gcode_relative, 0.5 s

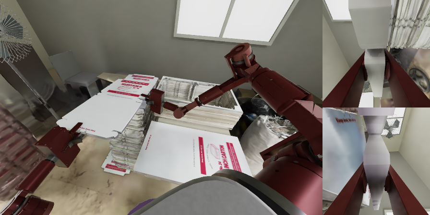R 710 -225 236, 83 56 -2, 4 -3 100, 18. L 574 150 250, 86 -51 -6, -4 5 -100, 18. Base. Head -28 40. Camera 91 -24 693, 66 -38 -65, -46 -89 5

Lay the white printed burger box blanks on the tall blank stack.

T1 G91 G1 X27.2 Y-12.1 Z-28.9 A2.2 B3.2 C3.5 S11.4
T2 G91 G1 X4.3 Y-23.5 Z-4.2 A2.2 B3.1 C3.5 S10.9
